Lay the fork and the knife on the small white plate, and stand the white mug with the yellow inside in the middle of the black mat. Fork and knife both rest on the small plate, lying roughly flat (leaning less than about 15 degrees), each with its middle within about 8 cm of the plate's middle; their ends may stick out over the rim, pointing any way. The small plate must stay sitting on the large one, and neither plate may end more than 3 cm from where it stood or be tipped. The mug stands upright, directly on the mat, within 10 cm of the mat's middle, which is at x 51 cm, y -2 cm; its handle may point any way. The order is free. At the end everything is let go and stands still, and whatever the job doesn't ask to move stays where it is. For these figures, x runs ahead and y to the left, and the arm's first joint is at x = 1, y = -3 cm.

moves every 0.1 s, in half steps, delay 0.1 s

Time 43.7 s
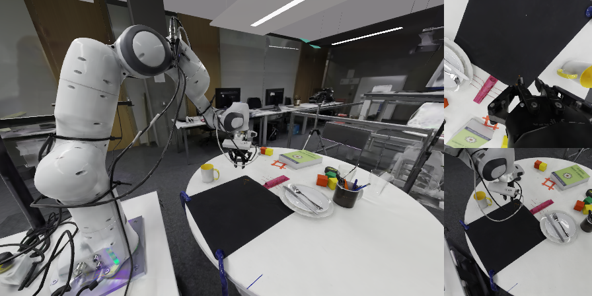C521 R520602437500600499409501541035e445475369

R407476526502524500500
R400478530500526502500
R415478523500522502500
R413480523502522500500
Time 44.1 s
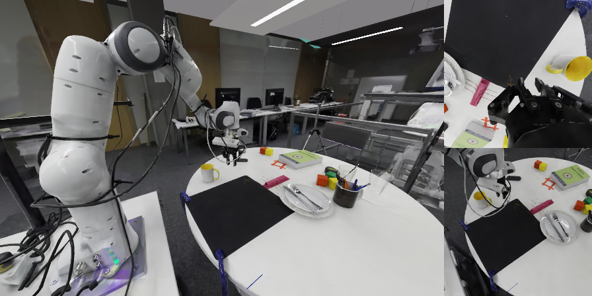C521 R509601443500600499414501550035e440473370

R411480523502524500500
R403482528502526500500
R417482521500520502500
R415484523500520500500
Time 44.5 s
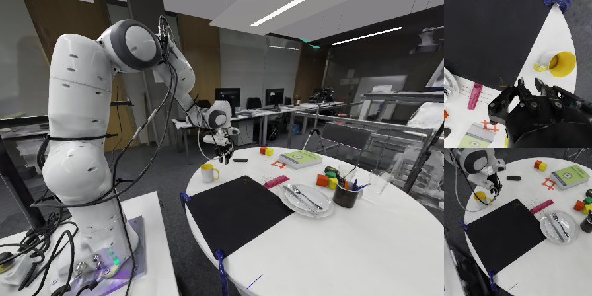C521 R497600450500600499420501560035e436471372

R413484523500522500500
R405486528500526500500
R421486519500520500500
R423486519500520500500
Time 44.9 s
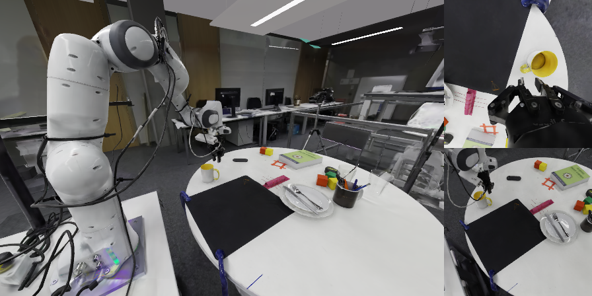C521 R486601456500600499427500568035e432471373

R429488514500520500500
R431488514500520500500
R435488512500518498500
R446486507500514498500
